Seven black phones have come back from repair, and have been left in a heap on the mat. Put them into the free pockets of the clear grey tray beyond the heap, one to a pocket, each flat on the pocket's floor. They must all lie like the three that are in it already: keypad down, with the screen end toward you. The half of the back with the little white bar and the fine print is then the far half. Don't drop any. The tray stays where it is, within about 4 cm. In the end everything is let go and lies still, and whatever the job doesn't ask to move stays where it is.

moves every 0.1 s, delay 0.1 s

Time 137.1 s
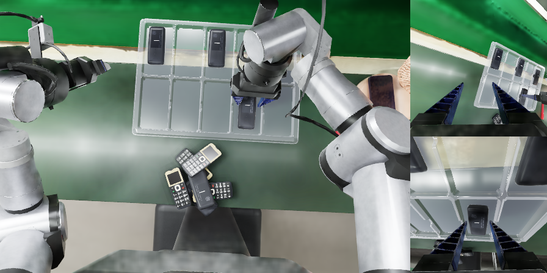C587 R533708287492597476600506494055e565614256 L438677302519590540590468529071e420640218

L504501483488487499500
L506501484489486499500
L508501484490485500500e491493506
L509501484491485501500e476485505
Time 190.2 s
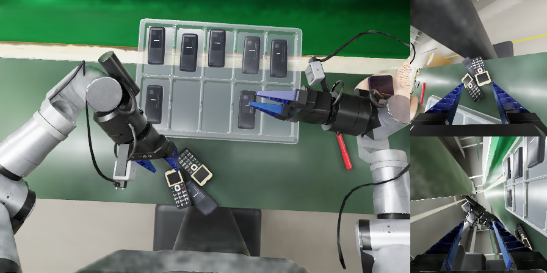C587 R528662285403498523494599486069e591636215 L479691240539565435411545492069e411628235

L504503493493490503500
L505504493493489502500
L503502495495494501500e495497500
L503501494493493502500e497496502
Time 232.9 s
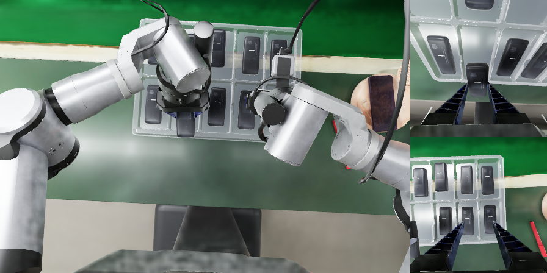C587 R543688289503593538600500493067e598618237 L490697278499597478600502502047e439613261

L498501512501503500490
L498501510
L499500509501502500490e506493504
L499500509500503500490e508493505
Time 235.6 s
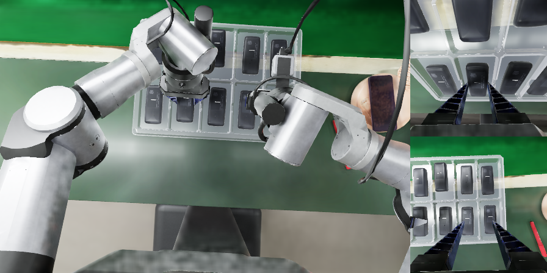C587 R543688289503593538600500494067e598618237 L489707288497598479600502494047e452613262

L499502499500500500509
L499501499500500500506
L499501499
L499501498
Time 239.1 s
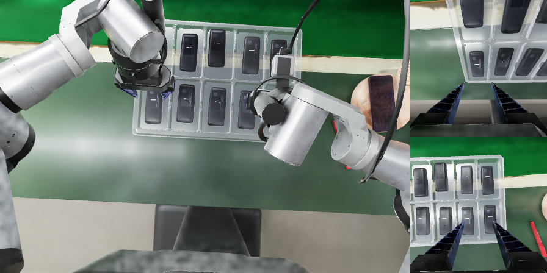C587 R543688289503593538600500494067e598618237 L468688288497598479600502494067e426603263

hold
hold
hold
hold
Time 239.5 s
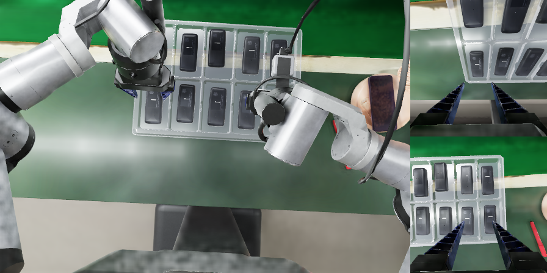C587 R543688289503593538600500494067e598618237 L468688288497598479600502494067e426603263

hold
hold
hold
hold
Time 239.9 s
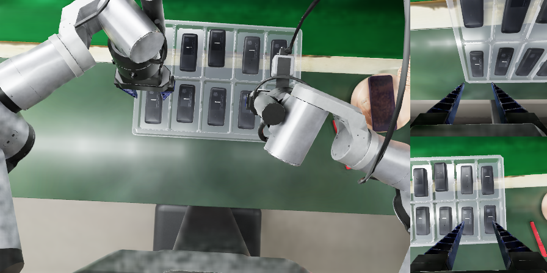C587 R543688289503593538600500494067e598618237 L468688288497598479600502494067e426603263

done
